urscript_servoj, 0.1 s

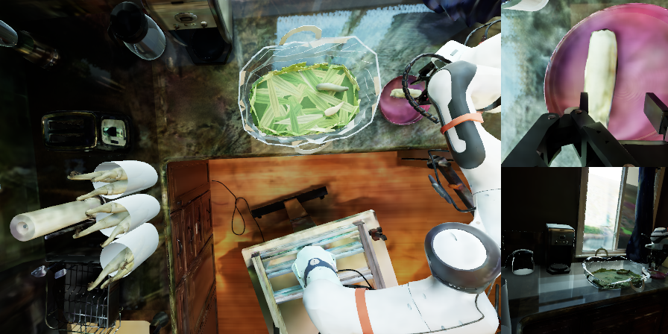R joints -71 66 45 -62 -42 111 -102, 535 -541 249, -2 4 -100, -96 29 3, 56. Camera 490 51 1066, -4 9 -100, -31 -95 -7
servoj([-1.2329, 1.1455, 0.7868, -1.0745, -0.7381, 1.9317, -1.7783])
rq_move(92)

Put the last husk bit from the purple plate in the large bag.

servoj([-1.2141, 1.1818, 0.7603, -1.0596, -0.7570, 1.9953, -1.7469])
rq_move(91)
